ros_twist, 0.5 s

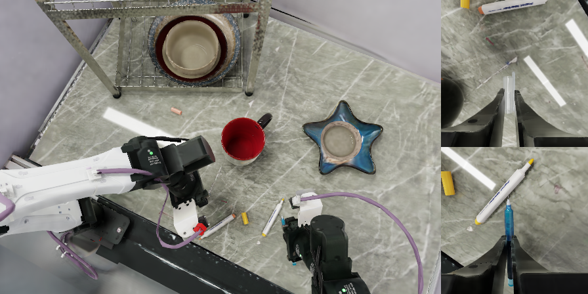R 177 -166 49, 33 42 -85, 63 -77 -13, 8. L 174 78 80, -18 -48 -86, -76 62 -19, 13. Camera 153 -3 777, 20 11 -97, 43 -90 -1

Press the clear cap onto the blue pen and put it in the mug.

right_twist: {linear: {x: -0.009, y: 0.103, z: 0.047}, angular: {x: 0.39, y: -0.05, z: 0.29}}
right_gripper: {position: 0.000}
left_twist: {linear: {x: 0.013, y: 0.033, z: 0.062}, angular: {x: 0.09, y: -0.48, z: -0.06}}
left_gripper: {position: 0.000}
